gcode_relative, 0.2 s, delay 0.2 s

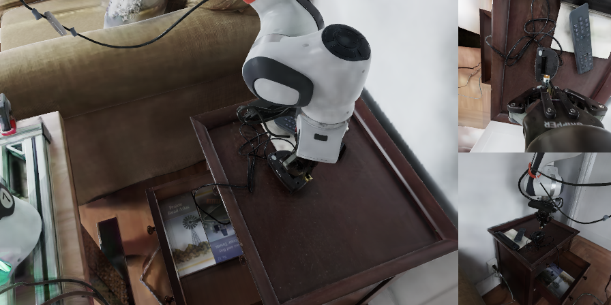R 583 -43 327, -1 2 -100, 98 22 -1, 13. Camera 303 -386 1026, 18 52 -83, 95 -32 0

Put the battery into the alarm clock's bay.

G91 G1 X-2.1 Y8.2 Z-0.4 A-0.1 B-0.1 C0.2 S0.0
